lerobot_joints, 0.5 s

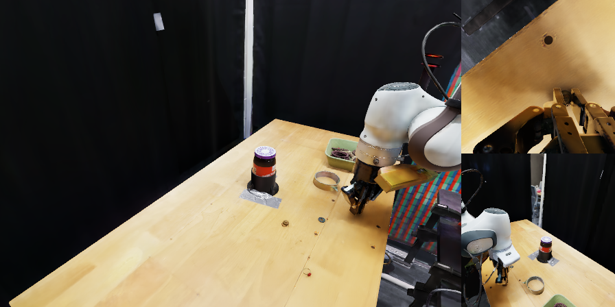R joints 2 14 4 -154 -2 170 41, 397 48 15, 1 0 -100, 56 83 0, 16. Camera 357 658 484, 55 -67 -50, -78 -63 -1
{"j1.pos": 2.5, "j2.pos": 14.3, "j3.pos": 3.9, "j4.pos": -154.5, "j5.pos": -2.1, "j6.pos": 170.4, "j7.pos": 41.4, "grip.pos": 18}

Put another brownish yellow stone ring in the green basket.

{"j1.pos": -2.1, "j2.pos": 5.2, "j3.pos": 4.6, "j4.pos": -155.5, "j5.pos": 0.9, "j6.pos": 162.1, "j7.pos": 34.7, "grip.pos": 0}
